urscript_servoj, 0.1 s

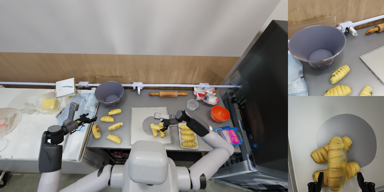R joints 71 57 -57 -119 17 67 76, 365 -104 106, 15 39 -91, 98 -16 9, 64. L joints 72 63 -100 -116 -68 58 -42, 360 426 236, 75 -30 -59, -38 -93 0, 70. Camera -60 29 1018, 62 2 -78, 3 -100 0
servoj([1.2379, 0.9970, -0.9900, -2.0735, 0.2919, 1.1738, 1.3282]) # right
rq_move(24) # right
servoj([1.2499, 1.0954, -1.7425, -2.0302, -1.1915, 1.0136, -0.7349]) # left
rq_move(0) # left

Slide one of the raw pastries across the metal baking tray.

servoj([1.2591, 0.9472, -1.0891, -2.0620, 0.4266, 1.1811, 1.1387]) # right
rq_move(27) # right
